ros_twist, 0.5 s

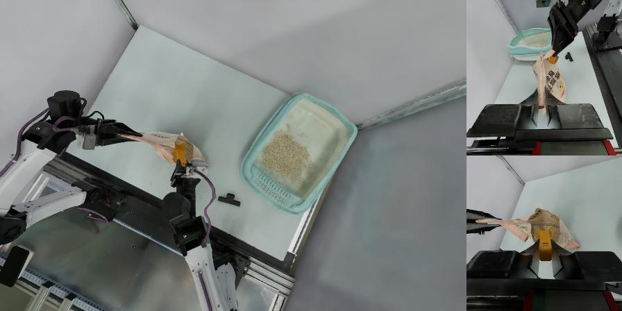R 286 -2 233, 78 51 -35, 33 -83 -46, 21. L 295 164 266, 20 -97 -14, -94 -15 -31, 11. Camera 313 -176 907, 11 4 -99, 44 -90 1

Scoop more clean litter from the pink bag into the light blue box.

right_twist: {linear: {x: 0.001, y: -0.016, z: 0.011}, angular: {x: 0.16, y: -0.01, z: -0.02}}
right_gripper: {position: 0.000}
left_twist: {linear: {x: 0.000, y: 0.000, z: 0.000}, angular: {x: 0.00, y: 0.00, z: 0.00}}
left_gripper: {position: 0.000}
